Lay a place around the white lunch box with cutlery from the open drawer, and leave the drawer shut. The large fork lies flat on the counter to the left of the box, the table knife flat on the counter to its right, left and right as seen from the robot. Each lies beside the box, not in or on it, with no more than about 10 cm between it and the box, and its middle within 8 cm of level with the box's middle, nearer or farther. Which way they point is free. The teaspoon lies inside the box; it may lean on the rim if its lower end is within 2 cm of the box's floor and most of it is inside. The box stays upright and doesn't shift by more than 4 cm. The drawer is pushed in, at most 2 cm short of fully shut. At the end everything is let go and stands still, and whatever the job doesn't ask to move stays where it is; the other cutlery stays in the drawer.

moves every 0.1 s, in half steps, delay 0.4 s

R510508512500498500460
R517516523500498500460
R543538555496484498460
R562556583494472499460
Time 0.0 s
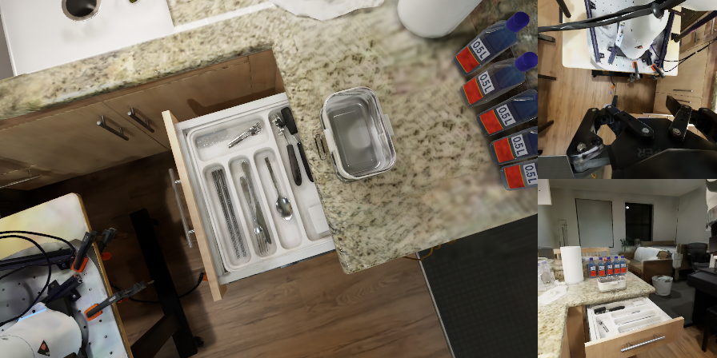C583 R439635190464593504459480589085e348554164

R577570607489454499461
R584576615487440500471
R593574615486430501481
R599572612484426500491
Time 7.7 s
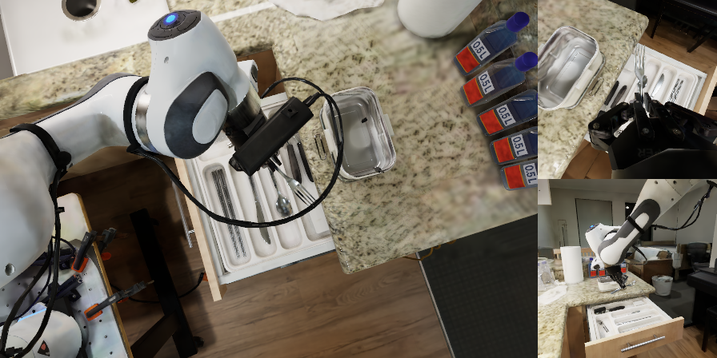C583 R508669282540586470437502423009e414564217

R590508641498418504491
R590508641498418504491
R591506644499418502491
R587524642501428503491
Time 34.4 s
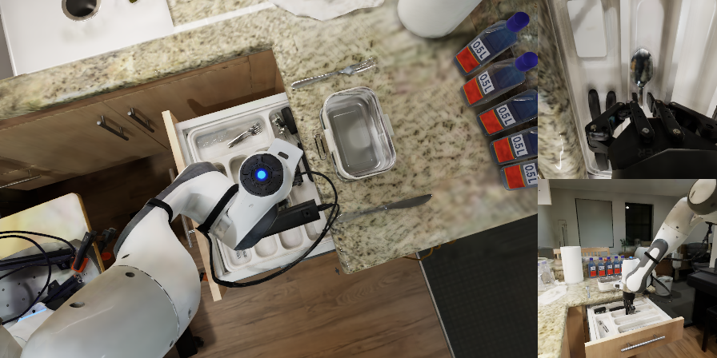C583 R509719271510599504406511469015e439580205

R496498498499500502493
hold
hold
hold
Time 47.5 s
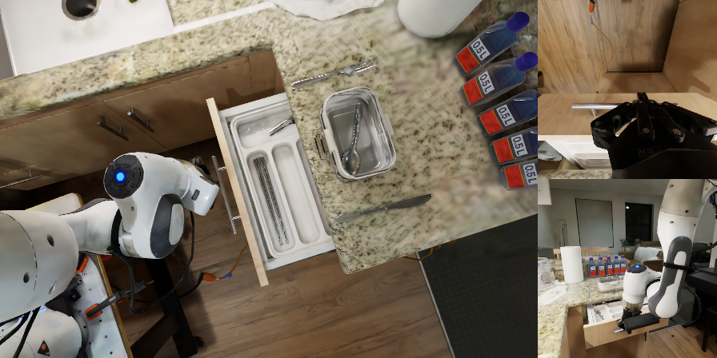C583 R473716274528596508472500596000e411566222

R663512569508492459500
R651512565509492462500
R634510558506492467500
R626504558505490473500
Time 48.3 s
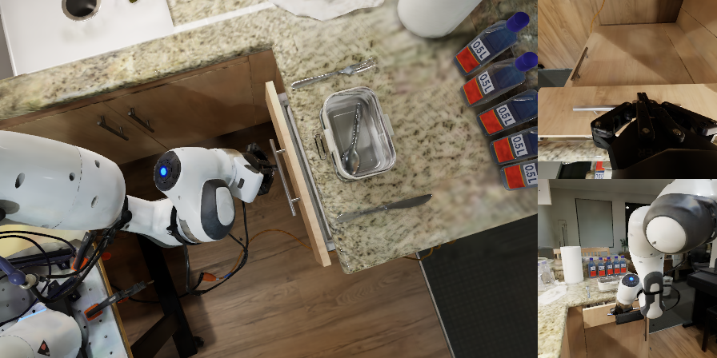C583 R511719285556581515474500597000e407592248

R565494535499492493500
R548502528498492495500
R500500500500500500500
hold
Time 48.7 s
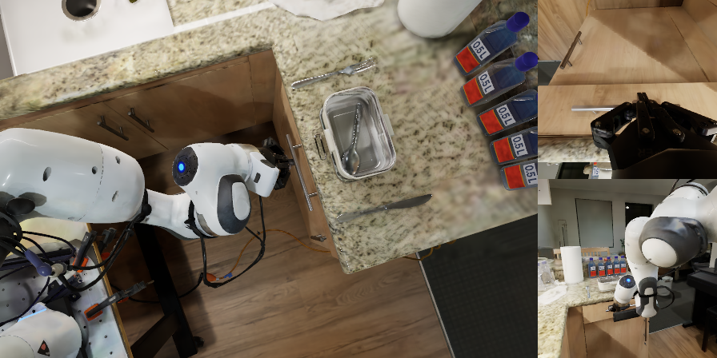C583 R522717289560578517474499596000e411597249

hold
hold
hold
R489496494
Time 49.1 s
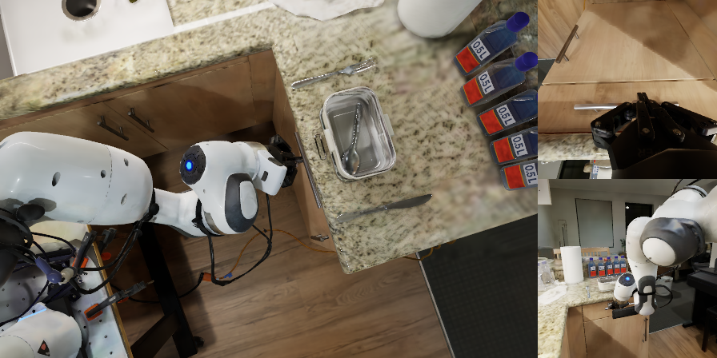C583 R523717290560578518475498597000e413597248

R480494491
R451484485500498500540
R427478479500498500540
R405466474500500500540
R393456470501500503540
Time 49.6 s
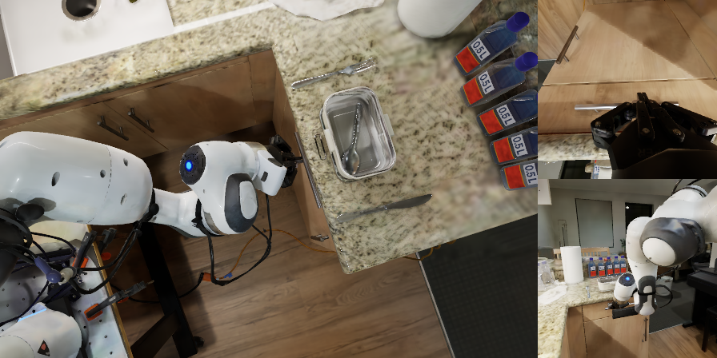C583 R523716289561578517475498597000e411597248

R400450471501500503540
R410446473501500503540
R430448474503500504540
R443454479504500502534
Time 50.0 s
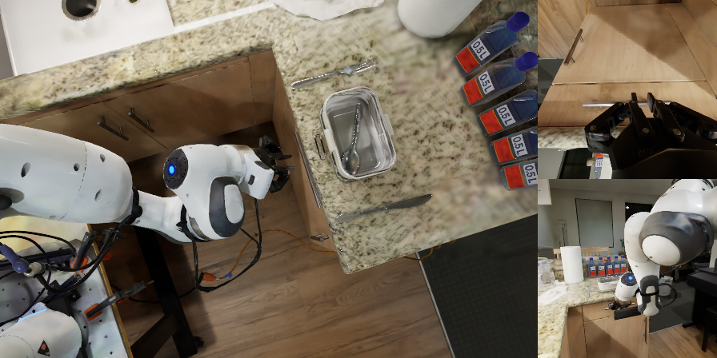C583 R514712287561577517474499597032e403593250

R460466486504500502525
R471476491502498501515e481466481
R481486497502498501506
R488492501
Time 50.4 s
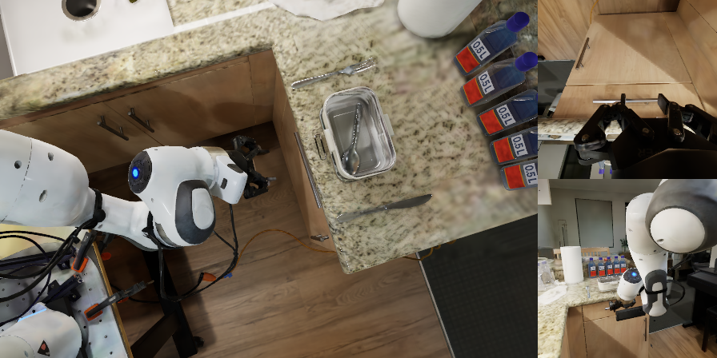C583 R503705283561577517475499597069e392586249

R491496504
R494498508
R495498509
R496498507
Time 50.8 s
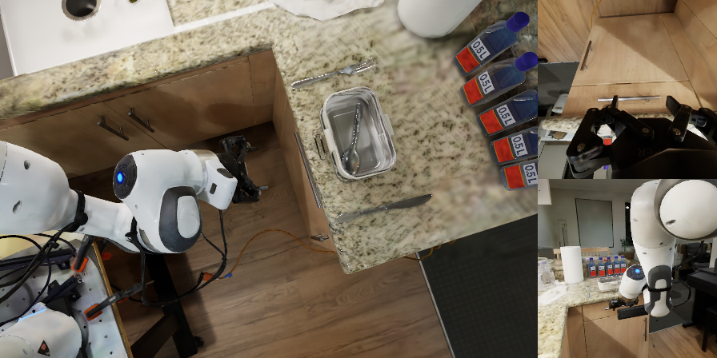C583 R501702281561577517476498597085e389582247

R498498504
hold
hold
hold
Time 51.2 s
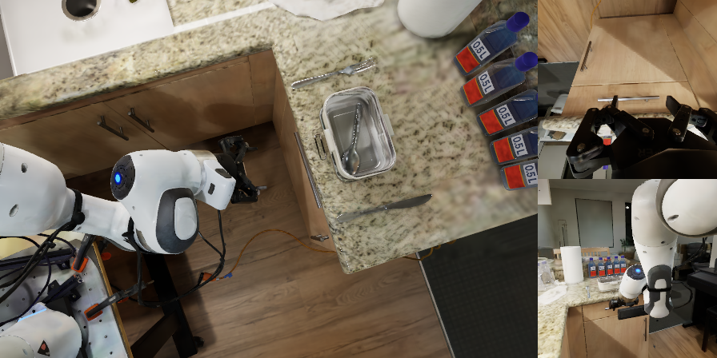C583 R500702282561577517475498597085e389581247

hold
hold
hold
hold
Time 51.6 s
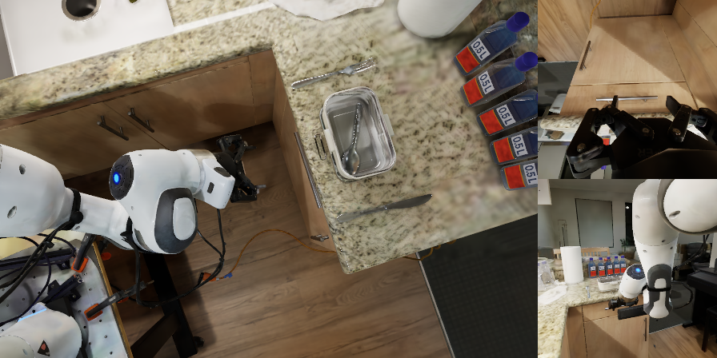C583 R499701282561578518474498597085e389581246

hold
hold
hold
hold
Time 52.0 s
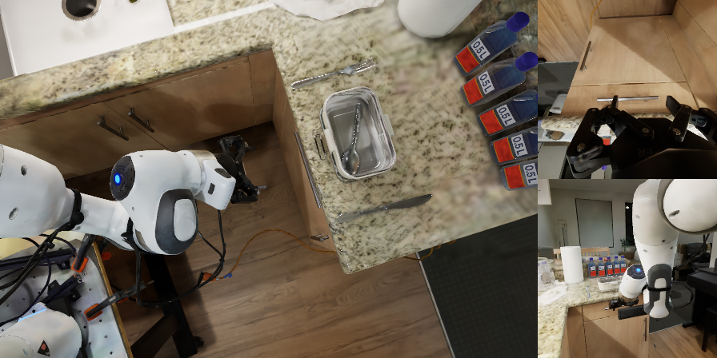C583 R499702282560578518474498597085e390581246

hold
hold
hold
hold
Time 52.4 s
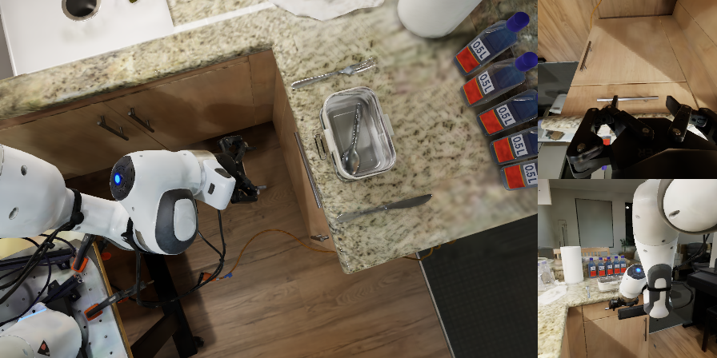C583 R499702282560578518474498597085e390581246

hold
hold
hold
hold
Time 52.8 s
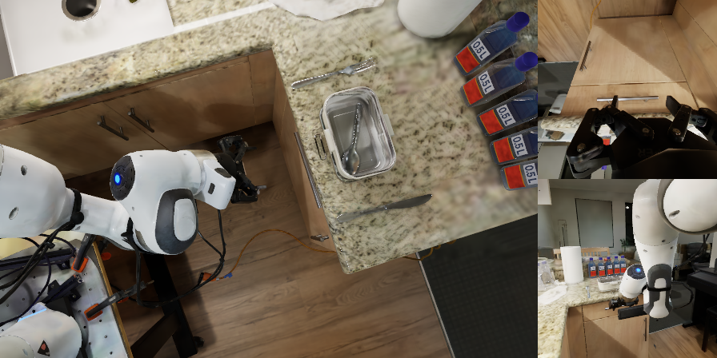C583 R499701282560578518474498597085e390581246

done
